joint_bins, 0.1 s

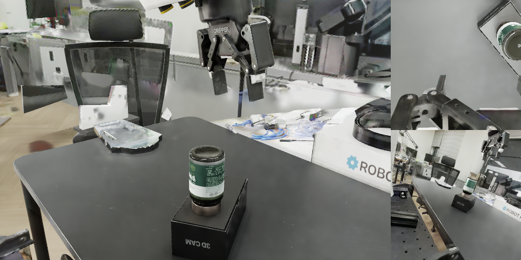R joints -8 -22 4 -146 -8 130 13, 436 -60 310, 9 -15 -98, 23 97 -13, 88. Camera 50 -404 449, 62 70 -35, 75 -66 0

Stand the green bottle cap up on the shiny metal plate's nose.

129 145 122 143 134 118 111 255
